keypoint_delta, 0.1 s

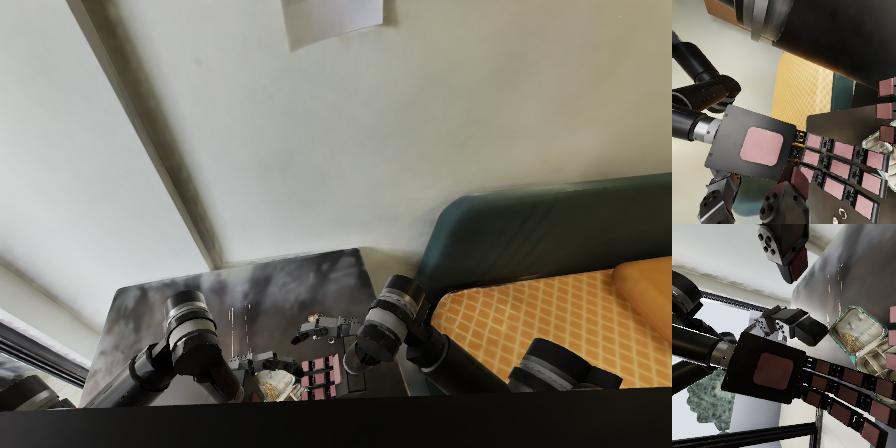R -94 718 251, -52 36 77, -37 72 -59, 117, tips -37 84 168, 71 208 224, 68 235 199, 64 257 169. L -72 744 179, 36 58 73, -47 -57 68, 117, tips -34 -91 164, 60 -219 212, 50 -241 183, 49 -259 151. Base. Camera 924, 0 73 69, 100 -1 0

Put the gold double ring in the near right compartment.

R500500497498502499500502497t499500499i501500500m500499499r500500500 L500500498497497503501502498t500500500i500500500m501500500r500500500 B500500500
